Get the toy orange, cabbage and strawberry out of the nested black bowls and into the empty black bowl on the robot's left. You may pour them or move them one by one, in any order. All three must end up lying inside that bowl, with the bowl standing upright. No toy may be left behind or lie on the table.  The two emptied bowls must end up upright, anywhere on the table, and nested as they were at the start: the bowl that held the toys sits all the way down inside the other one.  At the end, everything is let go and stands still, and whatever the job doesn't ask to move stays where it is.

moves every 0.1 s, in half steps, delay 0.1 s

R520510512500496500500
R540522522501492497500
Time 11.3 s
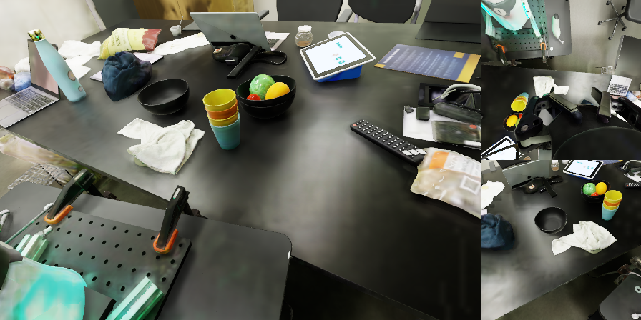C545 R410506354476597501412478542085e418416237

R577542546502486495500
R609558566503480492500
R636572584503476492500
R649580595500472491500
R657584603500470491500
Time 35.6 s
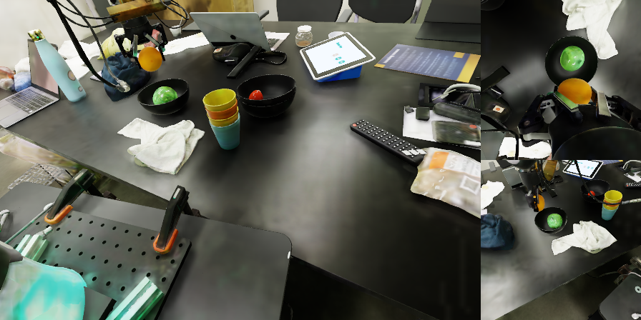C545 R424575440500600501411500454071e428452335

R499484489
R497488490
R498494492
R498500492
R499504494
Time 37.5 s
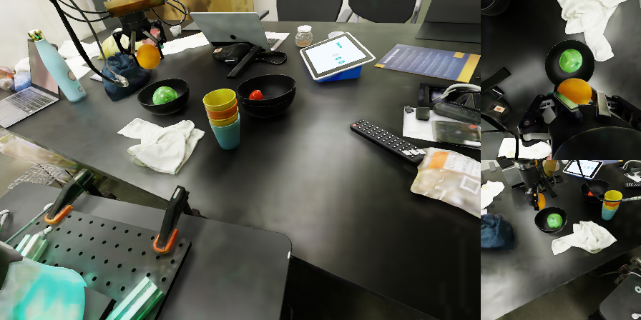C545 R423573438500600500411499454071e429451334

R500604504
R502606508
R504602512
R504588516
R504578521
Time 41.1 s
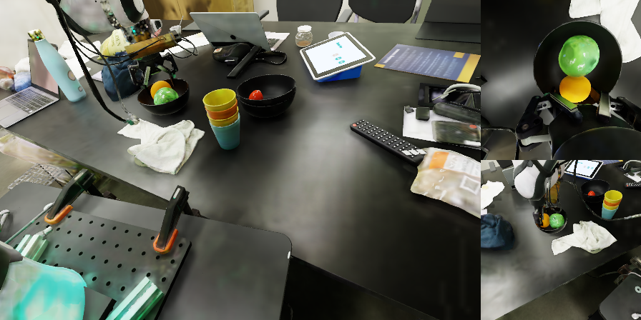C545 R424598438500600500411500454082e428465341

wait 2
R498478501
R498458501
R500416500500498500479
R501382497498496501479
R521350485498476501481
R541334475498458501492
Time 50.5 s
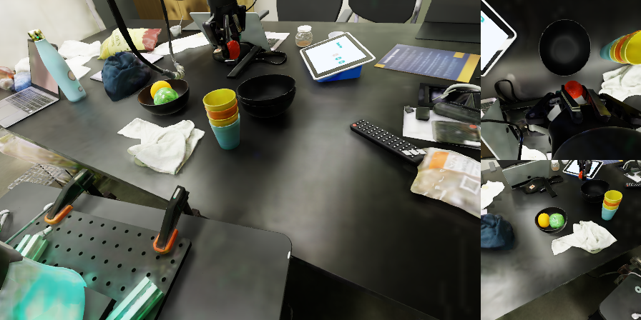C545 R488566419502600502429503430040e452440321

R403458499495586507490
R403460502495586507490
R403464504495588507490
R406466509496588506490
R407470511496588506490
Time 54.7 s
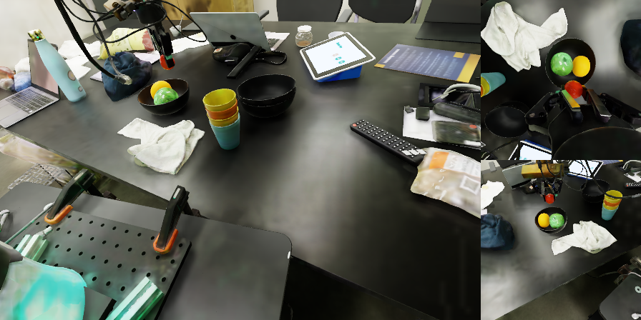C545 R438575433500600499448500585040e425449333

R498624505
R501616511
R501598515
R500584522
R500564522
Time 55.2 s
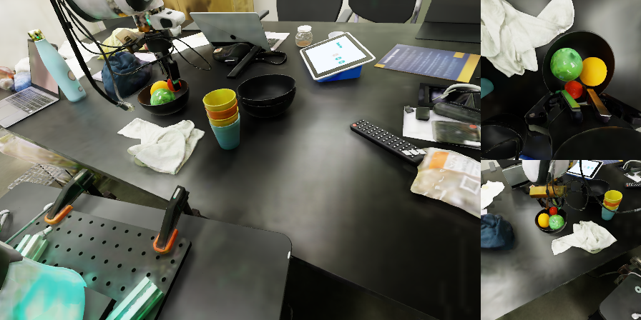C545 R438593431501600499448501585040e425457337

R498552523
R500536522
R500526522
R499518521502500504514
R500516518502500504511
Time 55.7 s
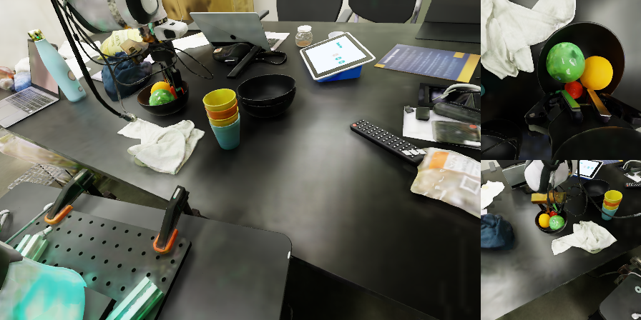C545 R438598431501600499448501585040e424461339

R500516518502500504511
R501518515502500504505
R500518513
R500514509
R499508507
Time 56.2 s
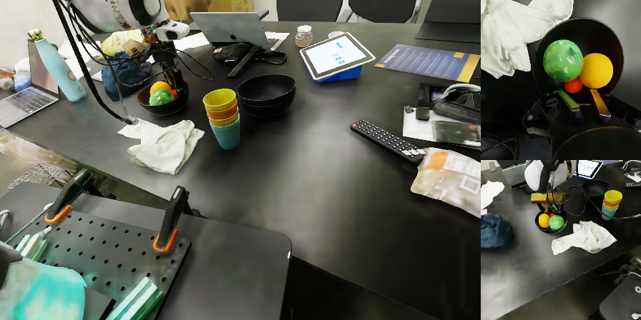C545 R438600433500600500448500585051e426463340

R497502504
hold
R499496498
R501496497
R500496496
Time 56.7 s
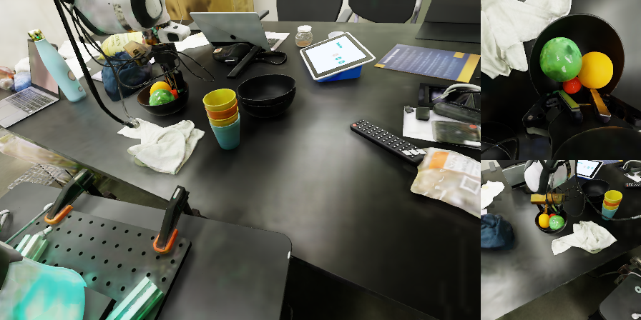C545 R438601434499600500448500585051e426464341

R500496496
R500496496
R500496496
R500496496
R500496496
R500496496
R500496496
R500496496
R500496496
R500496496
R501498497
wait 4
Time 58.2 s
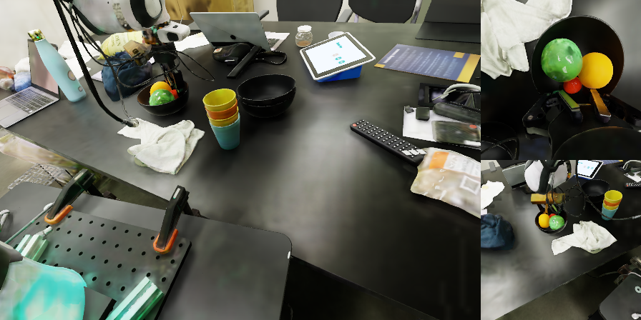C545 R438600434499600500448500585051e426463340

R502482499
R503462501
R502426499
R499396498
R498362492496500500534
R497338486494500501534
R499340480493500499532
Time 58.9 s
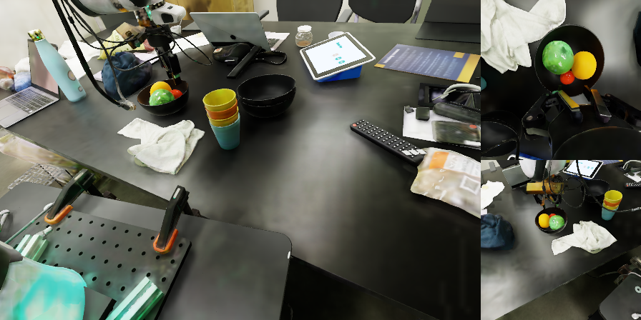C545 R438586436499600503448497585058e425456337

R502352477493500499522
R504388476492500497513
R506418477494500496500
R507458479493500495500
R507484483493500495500
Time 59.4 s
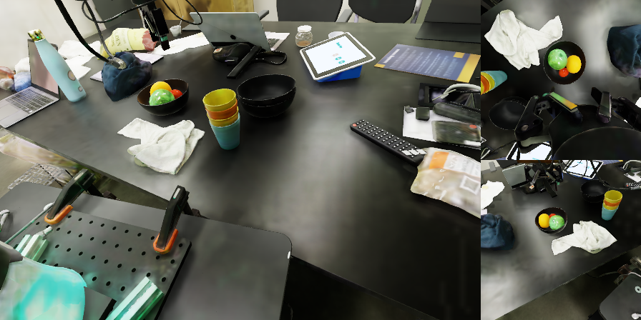C545 R437561436498600503448496585085e425442328

R506500486493500495500
R508504489493502495500
R509502491493502495500
R510500493493502495500
R507498496496502496500
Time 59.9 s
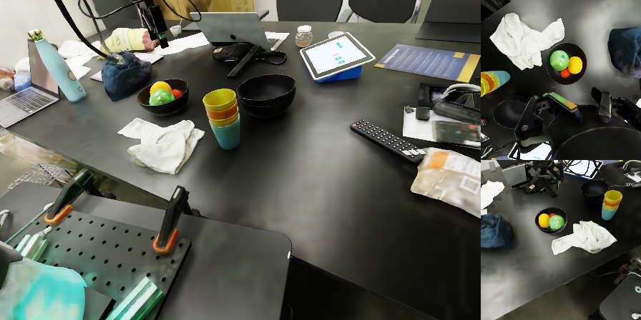C545 R437561434498600502447498585085e425441327

R504496503
R503496505
R501498506
R500500504
R500502504
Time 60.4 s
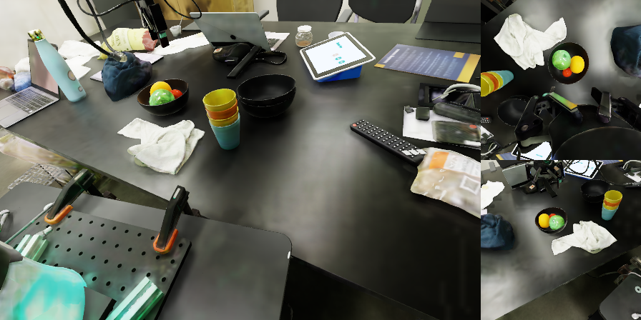C545 R438560433500600500448500585085e425441327

R499504503
R499504503
R501504502
R501504502
R501504502
R501504502
R499504503
R499504503
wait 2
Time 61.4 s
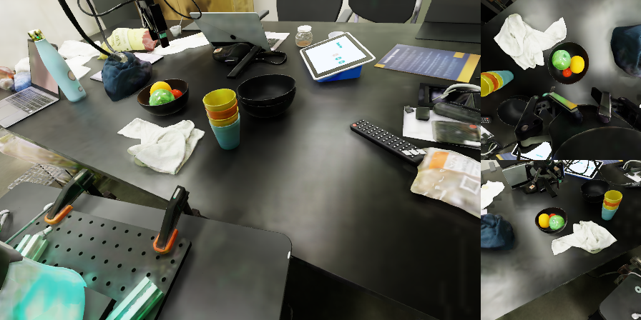C545 R438560433500600500448500585085e425441327

hold
hold
hold
hold
hold
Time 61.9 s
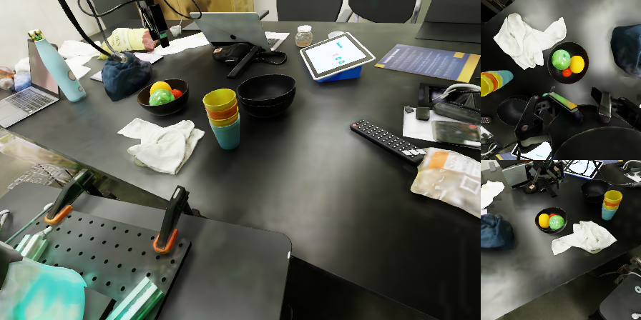C545 R438560434500600500448500585085e425441328

done
